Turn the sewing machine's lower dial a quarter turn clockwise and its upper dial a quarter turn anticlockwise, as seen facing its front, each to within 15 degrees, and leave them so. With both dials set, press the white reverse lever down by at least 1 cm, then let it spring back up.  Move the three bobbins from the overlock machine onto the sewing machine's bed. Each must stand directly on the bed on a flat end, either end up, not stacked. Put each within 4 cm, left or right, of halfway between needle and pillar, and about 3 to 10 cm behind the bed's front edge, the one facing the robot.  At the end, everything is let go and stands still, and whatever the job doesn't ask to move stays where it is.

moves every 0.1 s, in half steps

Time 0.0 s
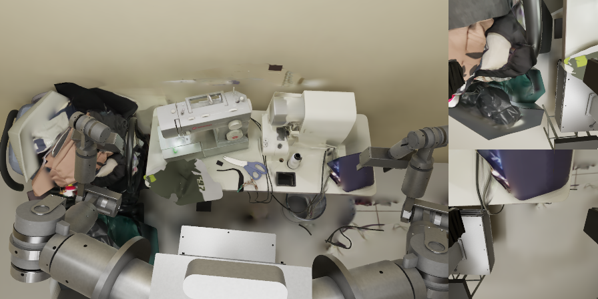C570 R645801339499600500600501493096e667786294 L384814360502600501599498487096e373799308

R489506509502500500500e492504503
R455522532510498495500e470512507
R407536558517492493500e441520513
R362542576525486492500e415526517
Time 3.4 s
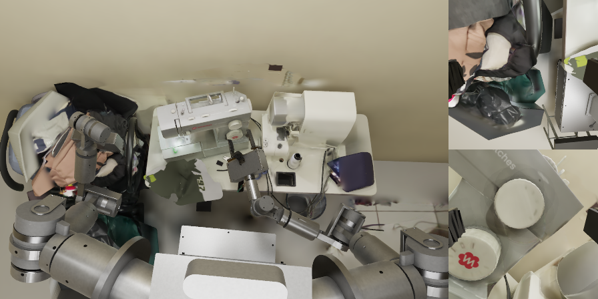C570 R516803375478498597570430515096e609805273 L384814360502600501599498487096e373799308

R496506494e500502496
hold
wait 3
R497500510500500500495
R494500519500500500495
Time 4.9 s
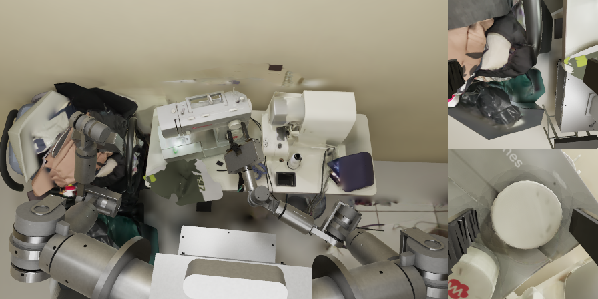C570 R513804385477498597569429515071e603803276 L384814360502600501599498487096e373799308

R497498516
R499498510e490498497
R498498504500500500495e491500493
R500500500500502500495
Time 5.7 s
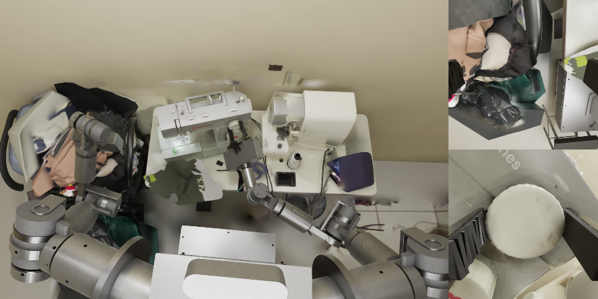C570 R512804387477497597569429515055e602802276 L384814360502600501599498487096e373799308

R500502502500500500493
R500500500500500500495
R500500500500500500495
R500500500506500477507
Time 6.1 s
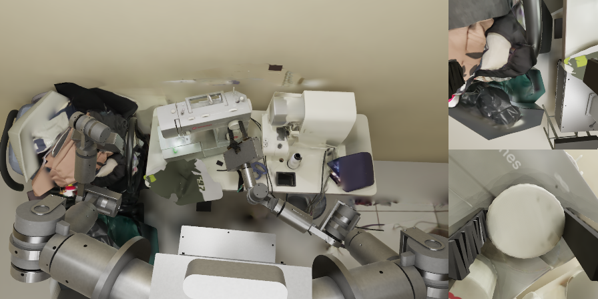C570 R512804387477497597566426514055e602802276 L384814360502600501599498487096e373799308

R500500500510502453500
R500500500516502430500
R500500500521502412500
R500500502522502408500
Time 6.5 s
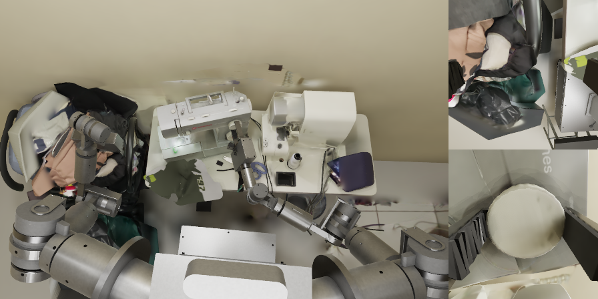C570 R512804387477498597513401501055e602802278 L384814360502600501599498487096e373799308

R500498500522502408500
R502498500522502408500e498500496
R500498502522502408500e498502494
R500500500518502428500
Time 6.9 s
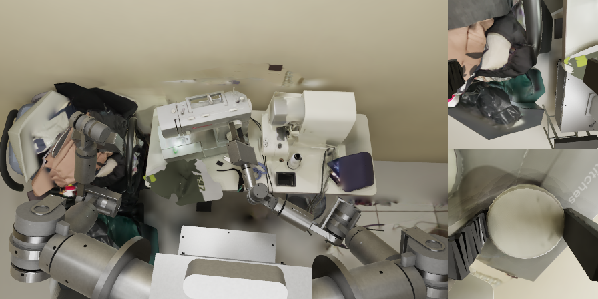C570 R512804387477498597445418485055e603802278 L384814360502600501599498487096e373799308

R500500500514502447500
R500500500506502473500
R500498500
R500498500500500500514
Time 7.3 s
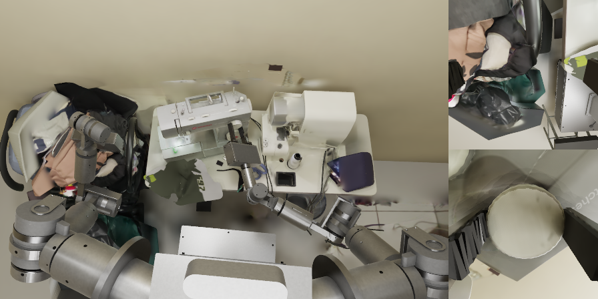C570 R512804387477498597432429482060e603801279 L384814360502600501599498487096e373799308

R500500500500500500512
hold
hold
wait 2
R503500490
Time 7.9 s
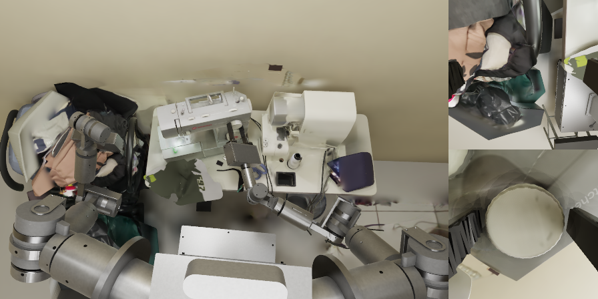C570 R512804386477498597432429482067e603802279 L384814360502600501599498487096e373799308

R506502479
R506504475e503512466
R506504475e501512464
R506510475498500498495
